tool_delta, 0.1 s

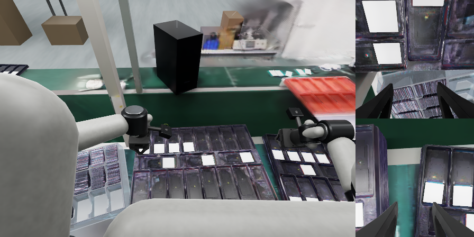R 433 566 425, -1 85 52, 100 1 0, 41. L -128 557 381, -9 100 0, 7 1 -100, 52. Base. Camera 656, 1 73 69, 100 -2 0

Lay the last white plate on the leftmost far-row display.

R500500500500500500501 L495513493500500500499 B500500500
